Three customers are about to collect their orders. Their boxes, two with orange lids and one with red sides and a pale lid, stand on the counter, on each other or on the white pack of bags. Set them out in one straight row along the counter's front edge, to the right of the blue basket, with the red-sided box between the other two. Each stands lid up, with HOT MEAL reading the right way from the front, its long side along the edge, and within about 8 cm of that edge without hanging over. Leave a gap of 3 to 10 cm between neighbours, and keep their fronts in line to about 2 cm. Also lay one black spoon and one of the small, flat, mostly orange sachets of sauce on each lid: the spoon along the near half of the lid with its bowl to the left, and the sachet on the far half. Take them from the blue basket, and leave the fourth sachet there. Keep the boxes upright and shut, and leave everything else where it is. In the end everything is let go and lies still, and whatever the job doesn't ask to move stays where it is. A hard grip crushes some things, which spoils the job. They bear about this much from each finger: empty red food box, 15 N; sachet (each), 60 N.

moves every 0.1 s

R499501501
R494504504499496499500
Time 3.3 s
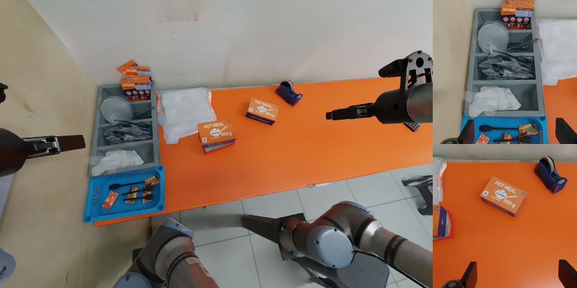C567 R601590321493589545598498519088 L419586287489588546598502520087

R488508508498492498500
R479514514497486497500
R471520520496481495500
R462526525495476494500
R455533529494471494500
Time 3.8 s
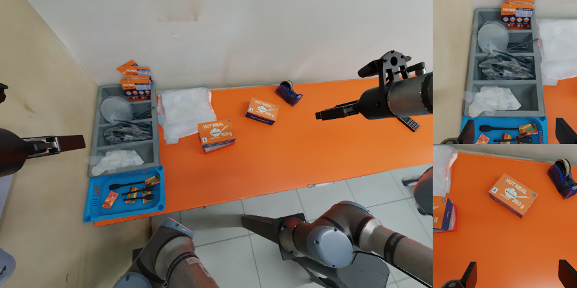C567 R594595325491591540594495534088 L419586287489588546598502520087

R448539532493466493500
R443546534493462494500
R439552535493458494500
R436557535493456495500
R435562533493454496500
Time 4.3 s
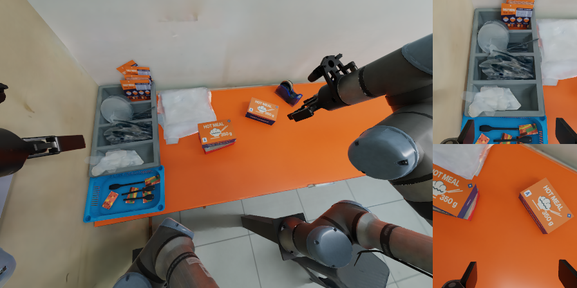C567 R578609335483595528573493568088 L419586287489588546598502520087

R434567531494453497500
R435570529494452498500
R436573526495452500500
R439574522496453501500
R443573518496455503500
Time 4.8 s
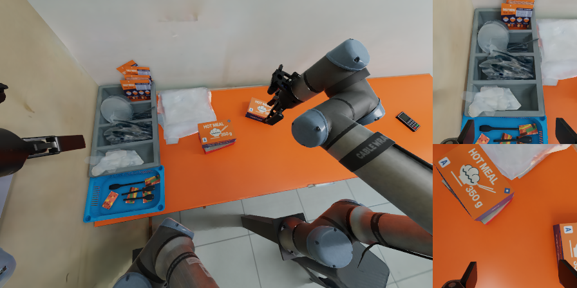C567 R559630343475596512532497595088 L419586287489588546598502520087

R447572515497458504500
R452568511498461505500
R457563509498465505500
R463557506499469505500
R469549504499473505500
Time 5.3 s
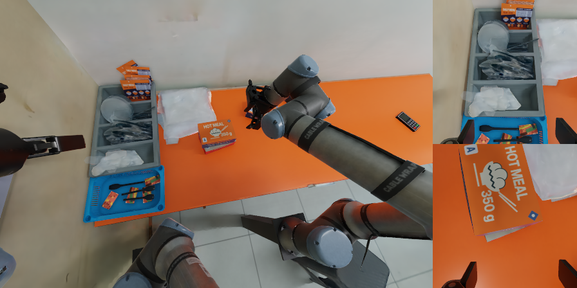C567 R545650347469595498494500600088 L419586287489588546598502520087

R475540502499478504500
R482529501499484503500
R488519501500490502500
R493510501500494501500
R496505501
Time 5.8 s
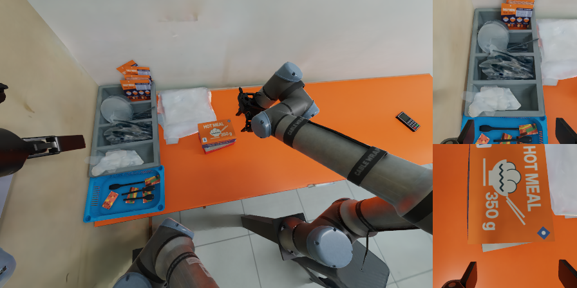C567 R540658347467594492478500598088 L419586287489588546598502520087

R498502500
hold
hold
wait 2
L501503505499503500500
L504511518498511500500
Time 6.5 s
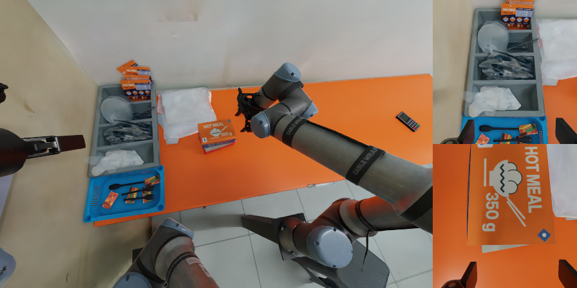C567 R539659347467594492476500597088 L419586287489588546598502520087

L511525539496523501500
L522543563494538502500
L540565585493552503500
L564587601492564503500
L557574582494553502500
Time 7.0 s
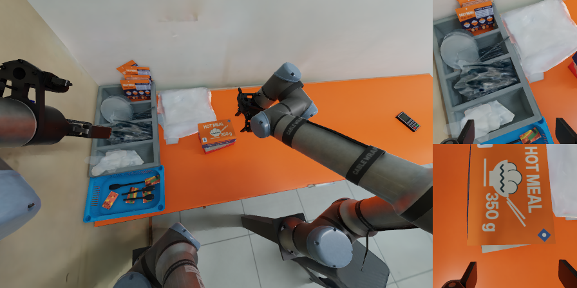C567 R539659347467594492477500597088 L427600306505591542598504479087

L580591584493559502500
L564569559495543502500
L587586561495551502500
L569566544497538501500
L592585545497546501500
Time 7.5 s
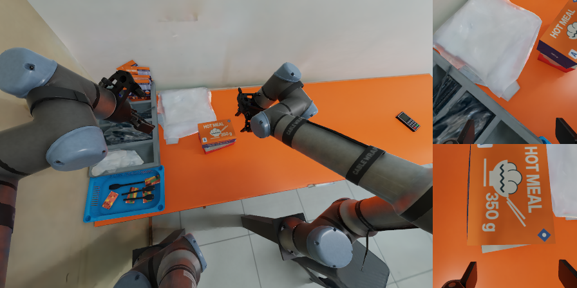C567 R539659347467594492477500597088 L448624326522593529575503434087

L573566532498535501500
L593582529497542501500
L603590521497545501500
L584573514497536500500
L582571507498534500500
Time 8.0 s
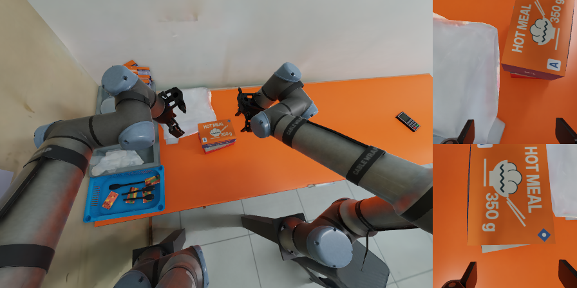C567 R539659347467594492477500597088 L475647335531594515541501409087

L564555502498526500500
L545539501499518500500
L529525500499512500500
L516514500500507500500
L508507500500503500500
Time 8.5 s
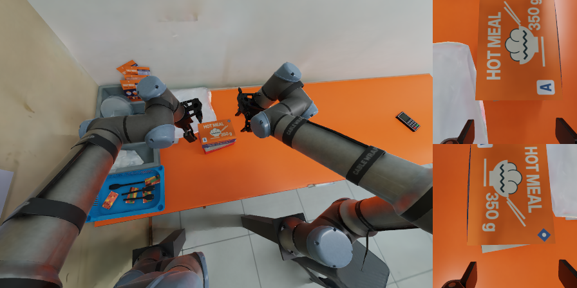C567 R539659347467594492477500597088 L488658335533594508524500403087

L504503500
L502501500
hold
hold
hold
hold
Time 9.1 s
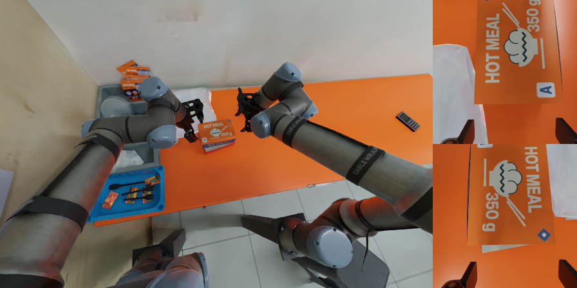C567 R539659347467594492477500597088 L489659335533594508523500403087

R498505497500501500460 L501504497500500500460
R497510494500501500460 L503507494500501500460
R497510494500501500460 L503507494500501500460
R497514495 L503511496
R498518497500500500466 L503514498500501500462
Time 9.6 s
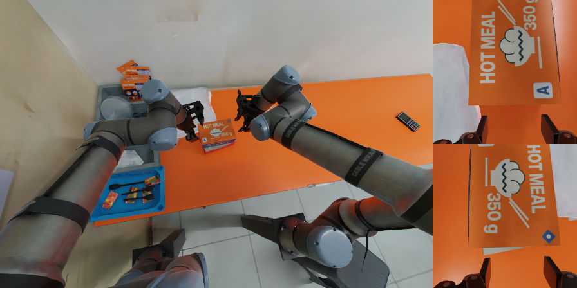C567 R539661346467594492477500597054 L489661334533594507523500403054

R498521498500500500480 L502518499500500500478
R498523499500500500493 L502520500500500500493
R498522499500500500493 L501520500500500500493
R498521499 L501519500
R499520499 L501518500
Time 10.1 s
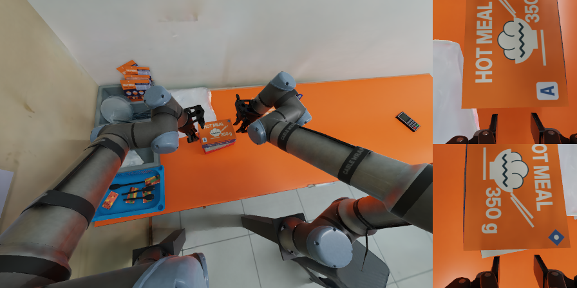C567 R538667345467594493477500597041 L490666334533594507522500403040

R499518500 L501516500
R497515499 L503513501
R495512499 L505510501
R495509499 L505507501
R493506498 L506504502
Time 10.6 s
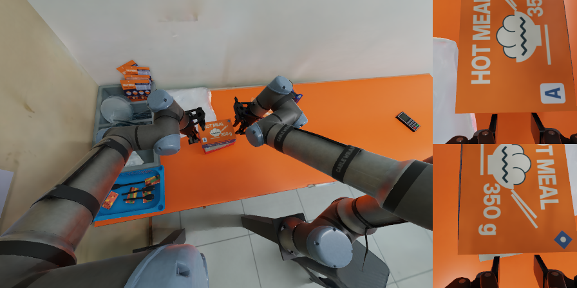C567 R538671345467594493477500597041 L491670334533594507522500403040

R493504498 L507502502
R493503498 L506501502
R494502499 L505500502
R496501499 L503499502
R497495499 L502493501
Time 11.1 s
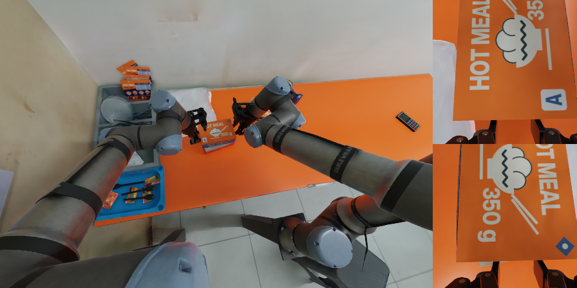C567 R536671345467594493478500597041 L492671334533594507523500403040

R498489499 L502487501
R498483499 L501481501
R497484500 L501482501
R497487501 L501485502
R497491501 L501490502
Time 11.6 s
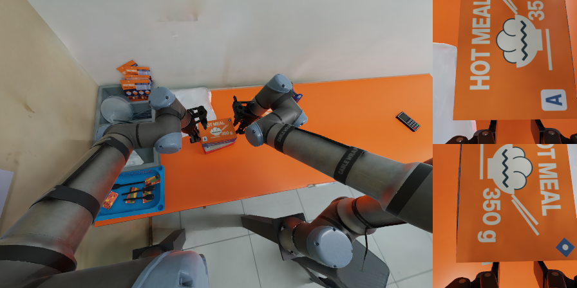C567 R536668345467594492478500597041 L492668334533594507523499403040

R497494501 L501494502
R497496500 L501495501
R497497500 L501496501
R497497500 L501496501
R497498500 L501497501
R497498500 L501497501
R497498500 L501497501
R497498500 L501497501
R497498500 L501497501
R498498500 L501497501
R498498500 L501497501
R498498500 L501497501
R496498494 L500497496
R495499489 L498498490
R494499483 L497498484
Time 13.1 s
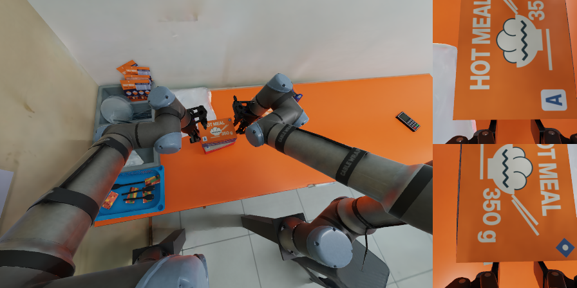C567 R536667344467594492478500597041 L492667333533594507523499403040

R493499479 L496499481
R492499477 L496499479501501500500
R492499476500501501500 L496499478
R492500475 L495499478
R493500478 L496498481
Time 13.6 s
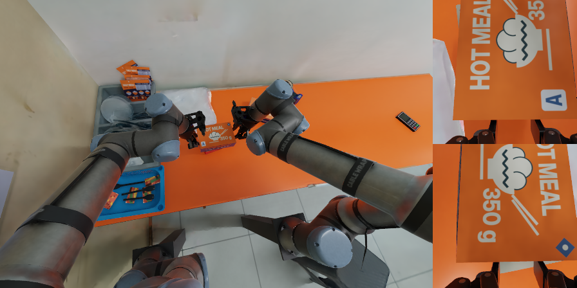C567 R535668337467594492478500598041 L491667327533594507522499403040

R493500478 L496498480
R493499478 L496498480501501499500
R492499477 L496499479
R492499476 L496499479
R492500476 L496499478500502499500
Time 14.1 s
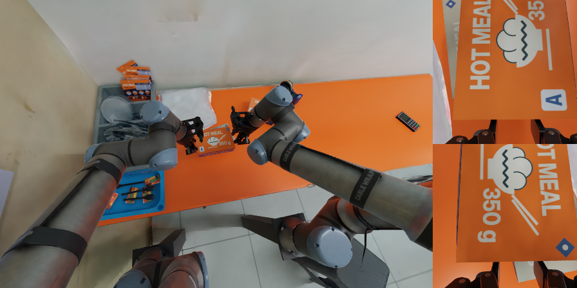C567 R533668330467594493479500598041 L489667320533594507522500402040

R492500476500501501500 L496499478
R492500475 L496499478
R493500478 L497499480
R493499478 L497499480
R493499478 L496499480
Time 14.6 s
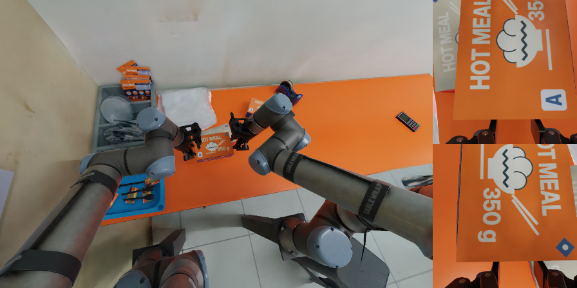C567 R532668324467594493480500598041 L488668314533594506520499402040

R492499477 L496499479
R492499476500501500500 L496499478
R492500476 L496499478501501500500
R492500475 L496499477
R492500475 L496499477
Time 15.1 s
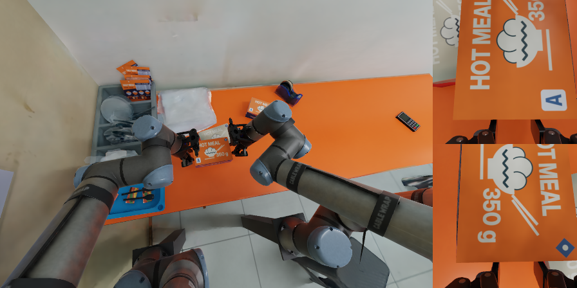C567 R530669317467594493481501598041 L486668307533594506520499402040

R493499478 L496499480
R493499478 L496499480
R492500478 L496500480
R493500483 L497500484
R492501482 L496501483500501500500
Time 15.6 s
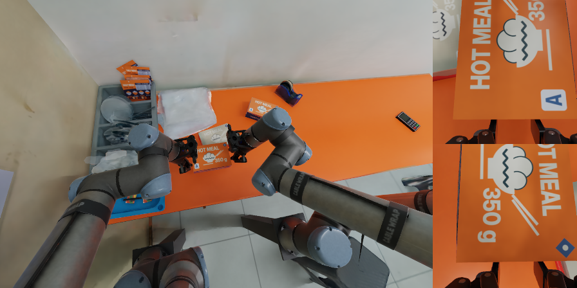C567 R529669310467594493481501598041 L485668301533594506520500402040

R492501481500501501500 L495502483
R492501485 L496501486
R491502484 L495502485
R491503483 L494504484
R492502486 L496503487
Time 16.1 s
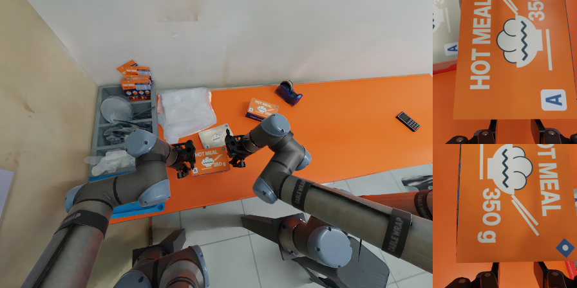C567 R528670305467594493482501598041 L483669297533594506519499402040

R491504485 L494505486
R490505484 L493506485
R491504487 L494505488
R490505486 L493506487
R489506485 L493507486
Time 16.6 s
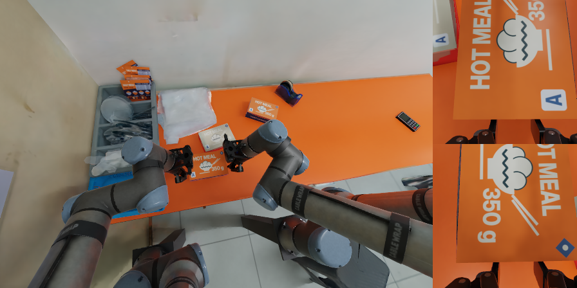C567 R526672301467594493482501598041 L481671292533594506519499402040

R488508484 L491508484
R487509482 L490509483
R486510481 L490510482
R486511481 L490510482
R486511480 L490510482
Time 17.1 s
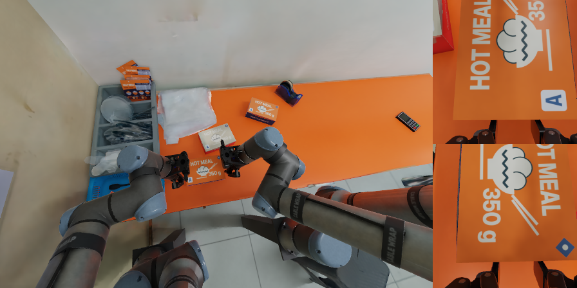C567 R522675296467594494482500598041 L478674287533594506519499402040

R487511481 L490510482
R487510481 L490510482501501499500
R486510481 L490510482
R486510481 L490510482
R486511481 L490510482
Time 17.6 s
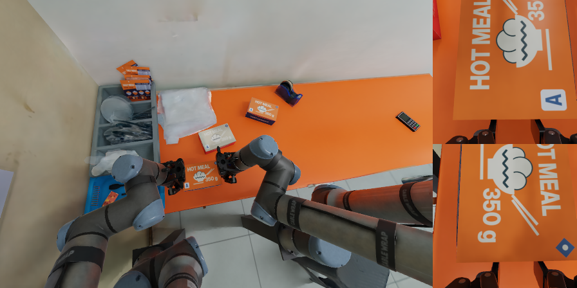C567 R519678291467594494482500598041 L475677282533594506518500402040

R486511481 L490510482
R486511480 L490511481
R486511480 L490511481
R487510481 L490511482
R489512485 L493512486
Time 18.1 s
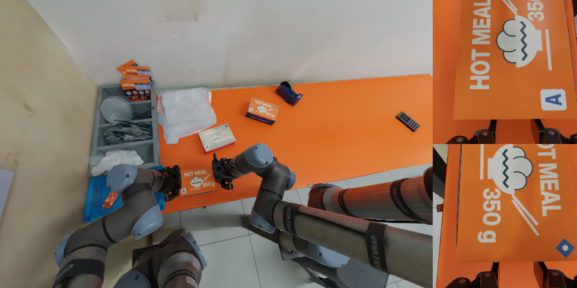C567 R516682285467594494482500598041 L471681276534594506518500402040

R492513490 L496514491
R494512494 L498513495
R496511497 L499511497
R497507498 L499508498
R499504499 L499504499
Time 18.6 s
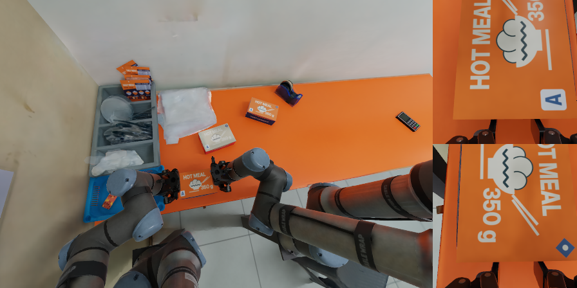C567 R515685283467594494482500598041 L470684274534594506518500402040

R503501500 L495502499
R508500501 L490500498
R508493501 L491493499
R507487502 L492487499
R505482501 L494481500
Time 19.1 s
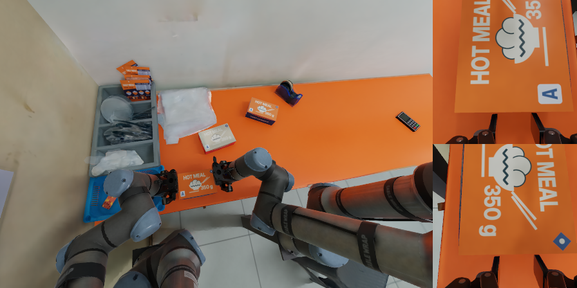C567 R517684283467594493482500598041 L469684274534594506518500402040

R503478501 L495477500
R501479501 L496479500
R501478500 L497478500
R500478500 L497477501
R500476500 L498476501
